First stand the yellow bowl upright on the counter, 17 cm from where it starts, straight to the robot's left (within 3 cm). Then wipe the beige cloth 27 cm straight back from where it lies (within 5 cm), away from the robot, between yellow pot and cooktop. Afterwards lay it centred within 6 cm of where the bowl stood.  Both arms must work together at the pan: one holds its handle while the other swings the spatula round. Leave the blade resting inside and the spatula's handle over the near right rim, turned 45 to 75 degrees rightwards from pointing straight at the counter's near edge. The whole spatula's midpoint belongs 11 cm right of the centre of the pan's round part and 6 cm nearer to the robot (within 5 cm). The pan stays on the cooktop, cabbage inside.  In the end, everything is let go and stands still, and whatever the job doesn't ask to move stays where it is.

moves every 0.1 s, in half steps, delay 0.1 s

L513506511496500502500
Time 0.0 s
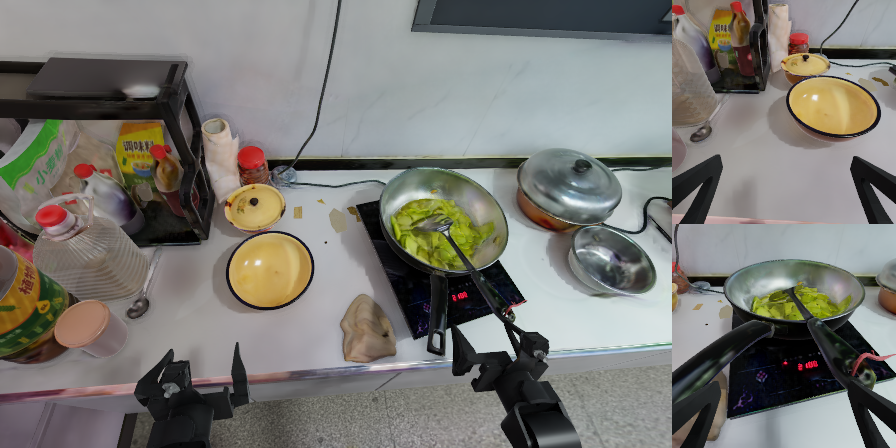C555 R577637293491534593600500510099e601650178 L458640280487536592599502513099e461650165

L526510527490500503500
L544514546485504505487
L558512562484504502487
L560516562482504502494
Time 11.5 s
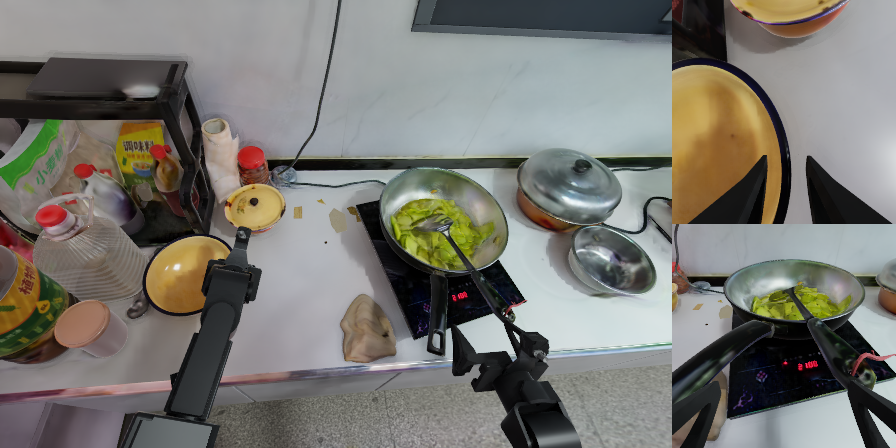C555 R577637293491534593600500510099e601650178 L458663325481582554597525496029e446626223

L543472454507502495500
L552486459509504493500
L558490463513502491500
L568500458511502489500
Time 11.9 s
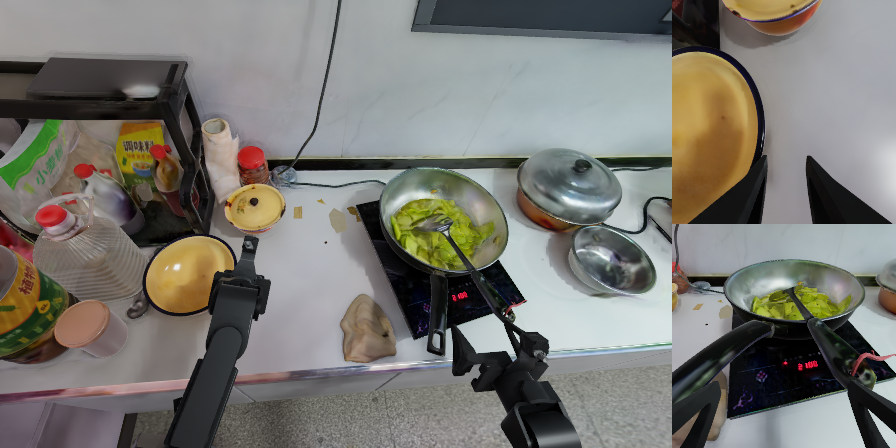C555 R577637293491534593600500510099e601650178 L465659317485580558598521497029e447631216

L575508455509504487500
L586502458511504487500
L582498460511502487500
L582500460511504487505
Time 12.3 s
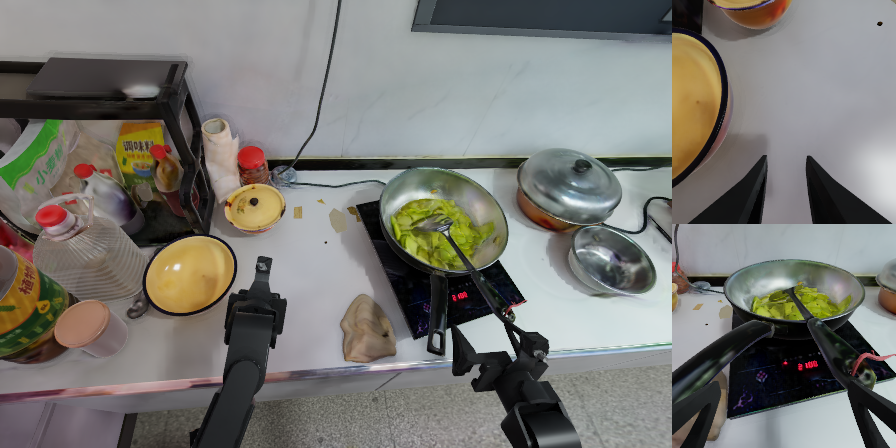C555 R577637293491534593600500510099e601650178 L477661309491578562599513498029e451638208

L582502458511504489505
L581504455511504489500
L585506456509504487500
L583508456509502489500
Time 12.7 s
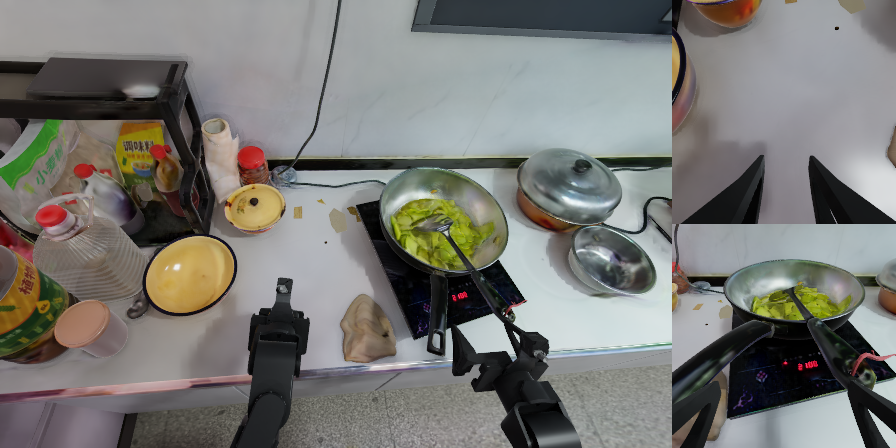C555 R577637293491534593600500510099e601650178 L489662302496573568600507498034e458643201

L580508457511502489500
L582518458511500491500
L576524457509498493500
L580528459507500493500
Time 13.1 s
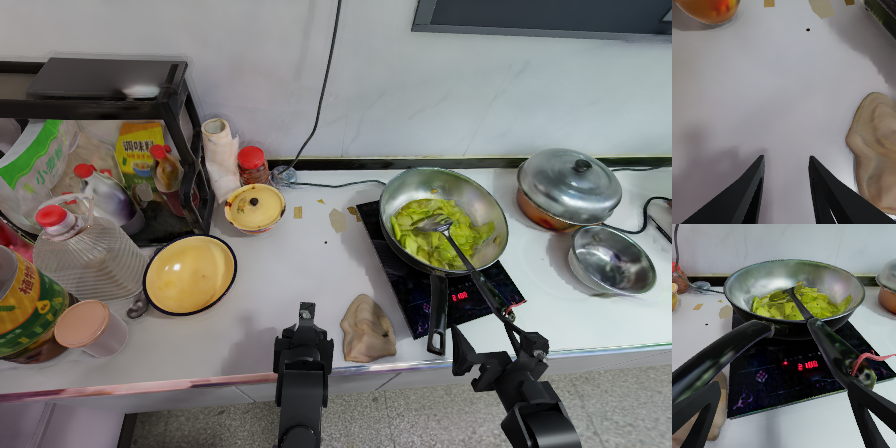C555 R577637293491534593600500510099e601650178 L501665295498567574600502500034e466647194

L570530464509498495500
L559532469506498497500
L551536473500498500500
L542534476500498500500
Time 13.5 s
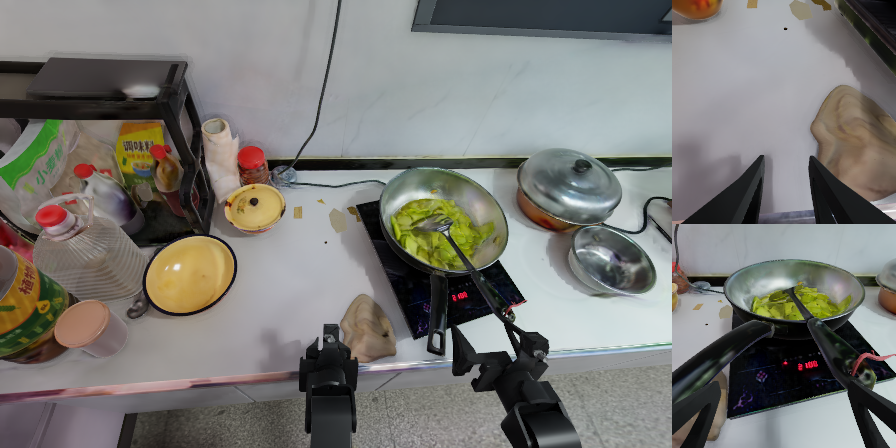C555 R577637293491534593600500510099e601650178 L511668290498562578600500502034e473650189

L538526482
L530524483498498500500e506500503
L523520486e499498506
L527516491500502500500
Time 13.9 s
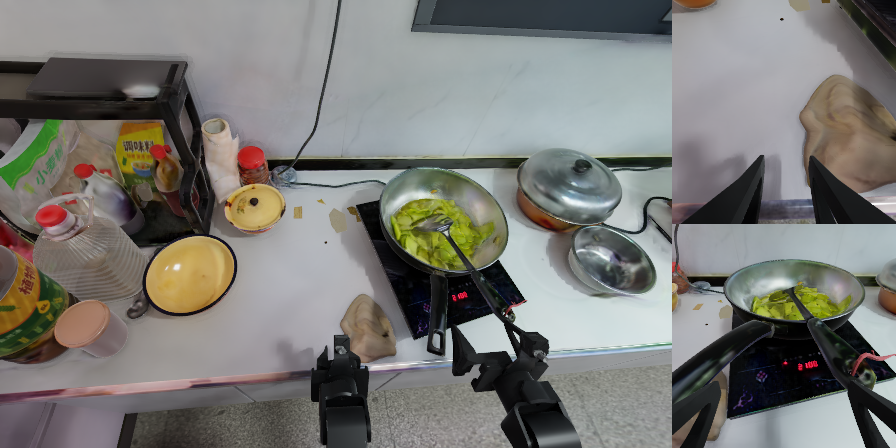C555 R577637293491534593600500510099e601650178 L517672287498562579600499504034e476650187

L513512495
L515514491500500500500
L517516492500500500500e499498506
L521516488500500500500e499498508
